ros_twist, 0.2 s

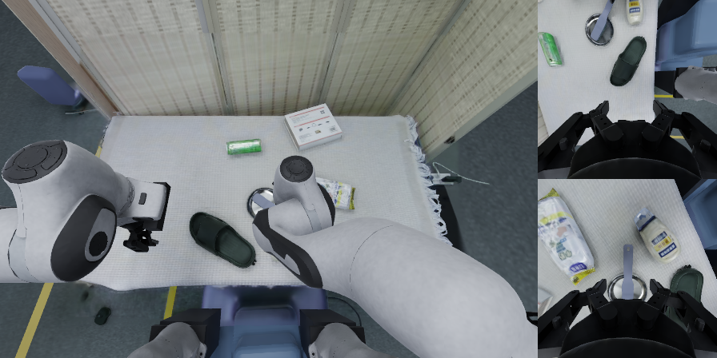R 415 -83 120, 0 0 -100, -82 57 0, 83. L 328 246 305, -3 -3 -100, -100 1 3, 85. Camera 207 -24 887, 39 -1 -92, 0 -100 1

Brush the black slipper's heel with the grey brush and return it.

right_twist: {linear: {x: 0.006, y: 0.000, z: -0.098}, angular: {x: 0.00, y: 0.00, z: 0.00}}
right_gripper: {position: 0.071}
left_twist: {linear: {x: 0.000, y: 0.000, z: 0.000}, angular: {x: 0.00, y: 0.00, z: 0.00}}
left_gripper: {position: 0.085}
